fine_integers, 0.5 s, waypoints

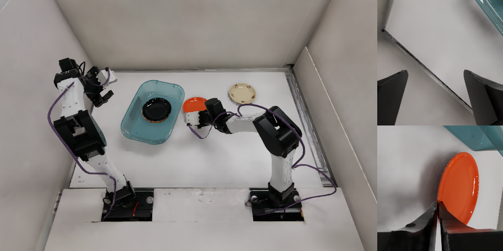R 397 2 39, 46 63 -62, 77 7 64, 5. L 442 451 184, 59 -28 -76, -75 -54 -39, 85. Camera -167 45 906, 51 1 -86, 0 -100 -1
39743,249,3934,16471,22989,13636,471,44162,45119,18387,-24725,14773,-10668,8541

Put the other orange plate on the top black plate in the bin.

38007,-4061,11466,17325,22208,13000,0,44169,45120,18380,-24726,14765,-10645,8640
